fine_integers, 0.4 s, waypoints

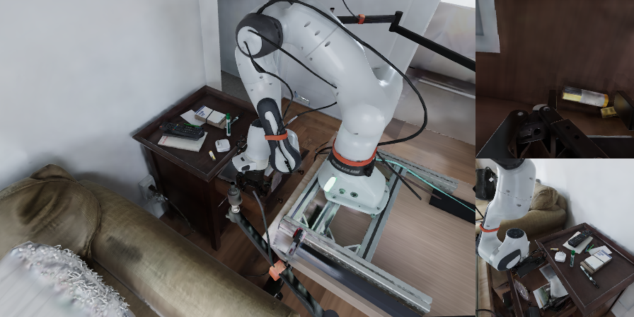R 277 109 156, -4 19 -98, -98 -21 0, 62. Camera -69 681 1090, 40 -56 -73, -81 -59 0
27702,10859,15590,-23400,18929,2306,6242

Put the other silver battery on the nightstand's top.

27635,11148,14891,-23260,18926,2452,6236
